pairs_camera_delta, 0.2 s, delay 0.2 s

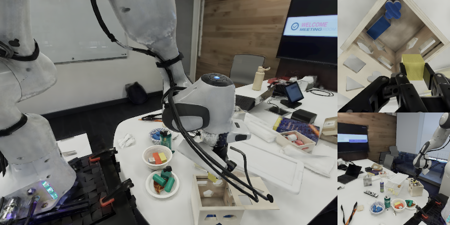R 154 203 559, 14 82 56, -69 -33 65, 29. Camera 636, 0 -89 -46

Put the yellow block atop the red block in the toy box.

position x=+12 y=+4 z=-9 rotation rx=+0.1 ry=-0.9 rz=+0.8 grip=-29
